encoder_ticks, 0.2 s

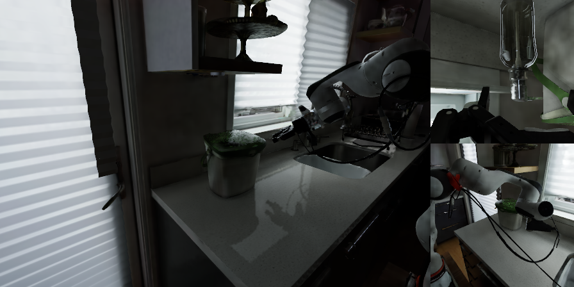R joints -26 15 -7 -105 70 119 -108, 670 -214 445, 66 53 -54, -61 79 3, 84. Camera 50 610 720, 76 -58 -29, -60 -80 2
1755,2218,1967,851,2846,3402,819,84

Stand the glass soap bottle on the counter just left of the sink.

1741,2290,1973,897,2874,3363,752,84
